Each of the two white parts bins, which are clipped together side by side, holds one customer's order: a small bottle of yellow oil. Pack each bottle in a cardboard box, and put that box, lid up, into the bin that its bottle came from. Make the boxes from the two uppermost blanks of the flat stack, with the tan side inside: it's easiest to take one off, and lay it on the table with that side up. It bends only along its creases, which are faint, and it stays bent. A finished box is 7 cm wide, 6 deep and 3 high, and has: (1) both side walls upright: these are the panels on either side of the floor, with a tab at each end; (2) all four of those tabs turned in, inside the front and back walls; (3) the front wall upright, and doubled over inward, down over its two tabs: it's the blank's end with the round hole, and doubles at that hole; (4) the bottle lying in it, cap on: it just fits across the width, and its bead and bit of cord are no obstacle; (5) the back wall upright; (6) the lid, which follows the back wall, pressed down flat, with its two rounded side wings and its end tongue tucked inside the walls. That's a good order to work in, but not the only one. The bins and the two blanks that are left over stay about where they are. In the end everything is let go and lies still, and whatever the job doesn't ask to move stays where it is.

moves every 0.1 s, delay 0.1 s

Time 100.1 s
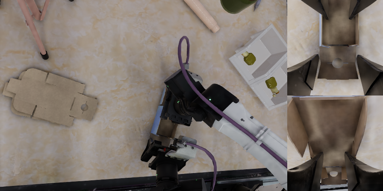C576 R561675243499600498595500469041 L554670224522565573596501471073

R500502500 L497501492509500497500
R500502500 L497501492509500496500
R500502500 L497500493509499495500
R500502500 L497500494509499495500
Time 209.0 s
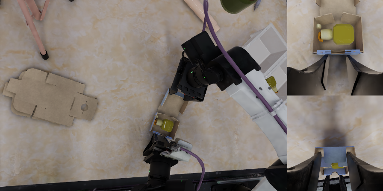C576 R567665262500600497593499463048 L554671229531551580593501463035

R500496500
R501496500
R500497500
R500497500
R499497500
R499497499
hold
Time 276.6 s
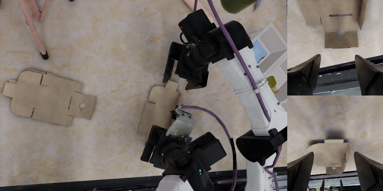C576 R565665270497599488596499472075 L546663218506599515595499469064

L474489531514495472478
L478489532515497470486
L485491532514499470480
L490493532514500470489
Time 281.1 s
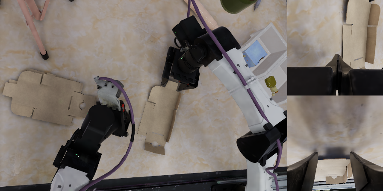C576 R565675270497599487596499472060 L530668246565560545574436479000

R502501504
R502501504
R502501503
R502501503
R502501503
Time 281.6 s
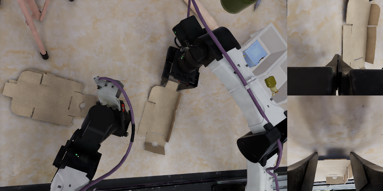C576 R564675270497599487596499472060 L530668246565560546574436479000

R502500502
hold
hold
hold
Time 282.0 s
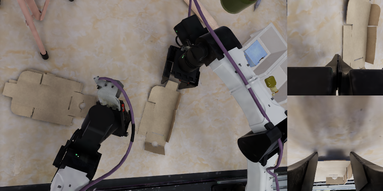C576 R565675271496599488596500472060 L530668246565560546574436479000

hold
R500500499500500500487
R500500500500500500487
R500500499500500500491
hold
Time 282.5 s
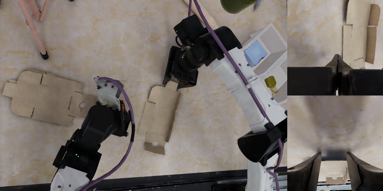C576 R565675271496599488596500472048 L530668246565560546574436479000

hold
hold
R500500500500500499488
R500500500500500499488
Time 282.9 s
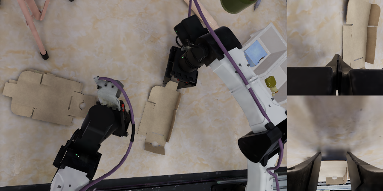C576 R565675271496599488596500472046 L530668246565560546574436479000

R500500500500500499492
hold
hold
hold
R500500500500500500488
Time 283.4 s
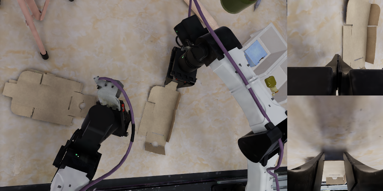C576 R565675271496599488596500472036 L530668246565560546574436479000

R500500500500500500488
R500500500500500500490
R500500500500500500491
R500500500500500500491
R500496499502500499490 L505501503
R500493499503500499490 L510504505
R500484498507500498490 L516507508500498500500
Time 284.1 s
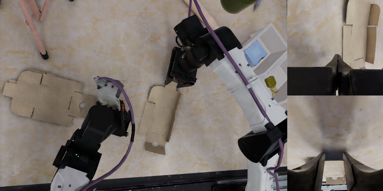C576 R565675271497599488596500472035 L530668247565560546574436479000

R499477497511501497490 L521512509
R497479498510501498490 L516511507
R494479500511501499490 L509507506
R494484502510501499490 L504502506
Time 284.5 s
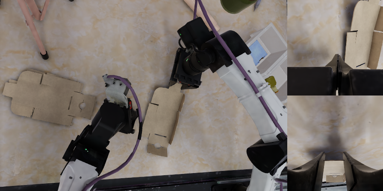C576 R566669270500600495596499472035 L535670248565561546575437479000

R497490500509501498490 L503501504
R497492500507501498490 L503502503
R496492500507501499490 L503502502
R496492501507501500490 L503503502
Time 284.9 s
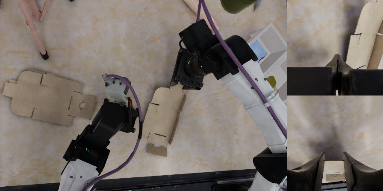C576 R566664269502600502596499473035 L535670249564561547575436480000

R497492500506501500490 L502503501
R497491501507501500490
R496491501507501500490
R496494500506501500490
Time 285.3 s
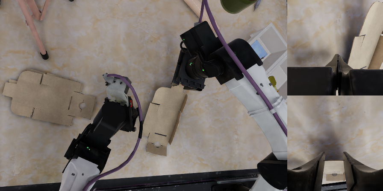C576 R566661269503600507596499473035 L536671249564560547574436480000

R496497501504501500490
R497500502
R497502501
R497502502
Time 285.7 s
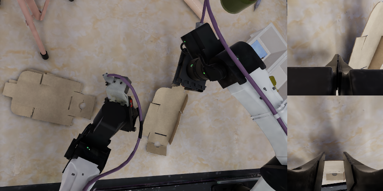C576 R566660269504599510596499472035 L536671249564560547574436480000

R497502501
R497502501
R498501500
R498500500
hold
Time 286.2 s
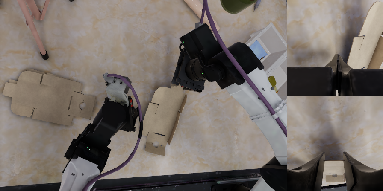C576 R565661269504599511596500472035 L536671249564560547574436480000

hold
hold
hold
hold
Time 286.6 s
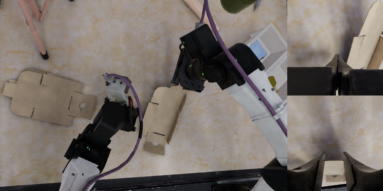C576 R565660269503599512596500472035 L536671249564560547574436480000

hold
L504500498
L507500497
L513500497
L514500497
L512500499
L509500500
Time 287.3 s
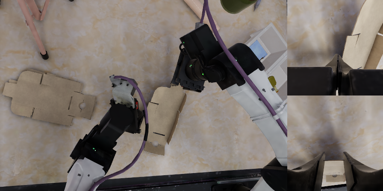C576 R565660269503599512596500472035 L540670247565560546574436479000

L507499501
L508499501
L509498499
L511497498
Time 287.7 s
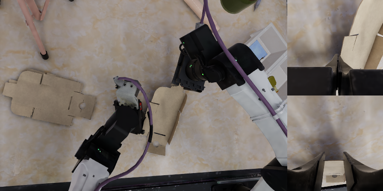C576 R565660269504599511596499472035 L542671247564561547575437480000

R497499501 L511497498
R497499501 L510496499
R496499502 L507496500
R496499503 L506496500
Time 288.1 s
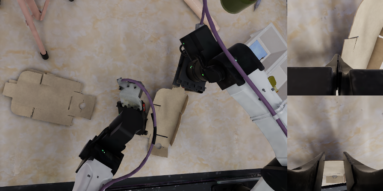C576 R566660268506599510596497473035 L544671247563562547576438480000

R496499503 L505496500
R496499503 L505497499
R496499503 L505497499
R497499503 L504497499
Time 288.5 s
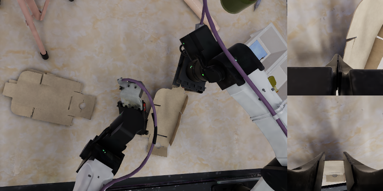C576 R566660268505599510596498472035 L544671247563561547576437481000

R499499502 L502498500
hold
hold
R502500500
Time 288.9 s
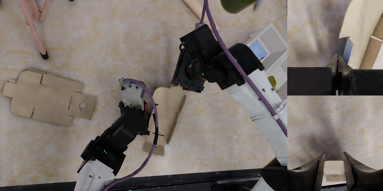C576 R565660269503599511596501471035 L545670247564561547575436480000

R502500500
hold
R502500500 L498501500
R502501500 L498502500
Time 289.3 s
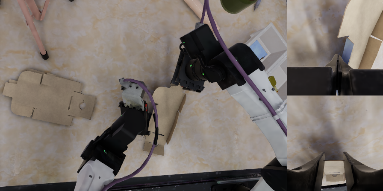C576 R564660269502599511596501471035 L546670247564560547574436480000

R502501500
R502501500
R502501500
R502501500
R502501499
R502502499
R502502499
R502501499
R501501499
R501501499
R501501499
R501501499
L495500501
L491499503
L486498505
L483497505
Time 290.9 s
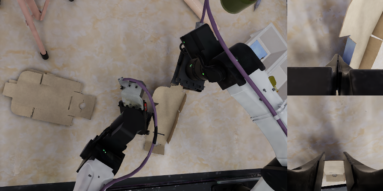C576 R565660270503599512596501472035 L545670247565560547574436481000

L487497501
L492498497
L495494493501503501500
L495491493
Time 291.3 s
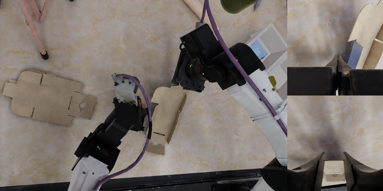C576 R565660269503599512596500472035 L542670249564560548574435482000

L494485492
L492483491
L493487492
L493492493
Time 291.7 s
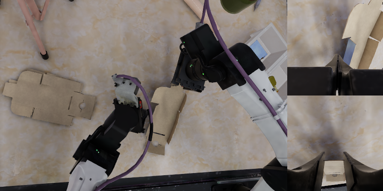C576 R565660269503599511596500472035 L541666249565559548573435480000

L496498493
L499499493
L503498494
L505497494
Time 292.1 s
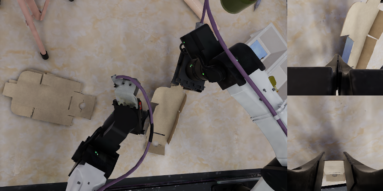C576 R565660269503599511596500472035 L541665248565559547574435481000

L506497494
L507497495
L508497497
L508497498
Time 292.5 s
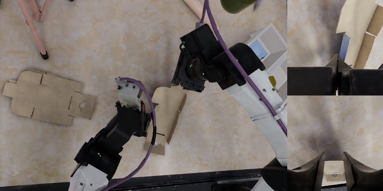C576 R565660269503599511596500472035 L543665246566560546573435479000

L506497500
L503496502
L502496503
L502496503
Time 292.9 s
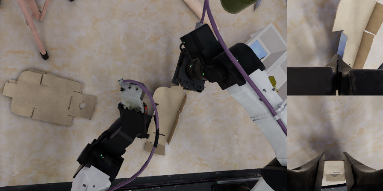C576 R565660269503599511596500472035 L544665245566560546573436478000

L502496503
L502496503
L502496502
L501497501
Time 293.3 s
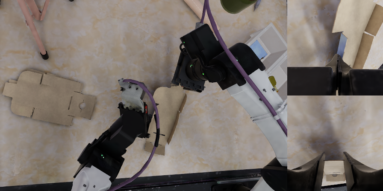C576 R565660269503599511596500472035 L544665245565560547574436479000

hold
hold
hold
L502498499
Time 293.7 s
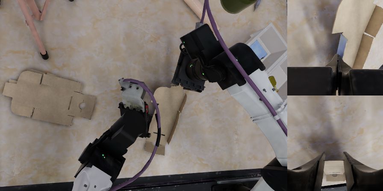C576 R565660269503599511596500472035 L545665246565560547574436480000

L503498499
L504498499
L505497499
L504497500
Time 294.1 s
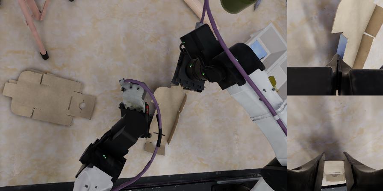C576 R565660269503599511596500472035 L545665245564561547575437480000

L503498500
L502498500
hold
hold
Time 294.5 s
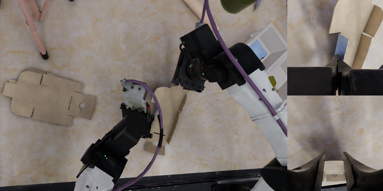C576 R565660269503599511596500472035 L546665245564561547575437480000

hold
L502499500
L503499500
L503499500
L502499500
L497500503
L491501505
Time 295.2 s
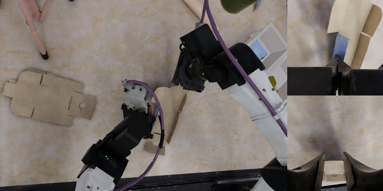C576 R565660269503599511596500472035 L546664245564560547574436480000

L481501510
L473502513
L472503515
L476505512
L489507514500504501500
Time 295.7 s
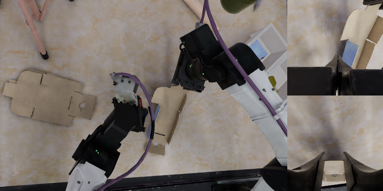C576 R565660269503599511596500472035 L540664250563560549574435483000

L497509519500505501500
L501510518500504502500
L502509516500504502500
L501507513500503502500
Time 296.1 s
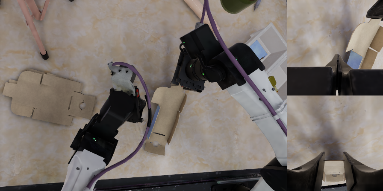C576 R565660269503599511596500472035 L539665256564559549574435482000

L501506514500503501500
L499507512500503501500
L498508508499503502500
L499507506499503502500
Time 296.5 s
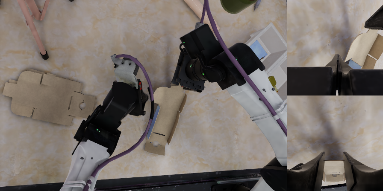C576 R565660269503599511596500472035 L541665261564559549574435481000

L501505506499503502500
L501505506
L501506505499502502500
L499507502499502502500
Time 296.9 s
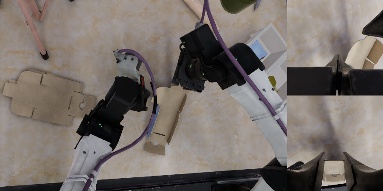C576 R565660269503599511596500472035 L543664264565559549574435481000

L498509499499502502500
L496509498499502502500
L496509498499502502500
L496509498
L496509498499502502500
L497508498
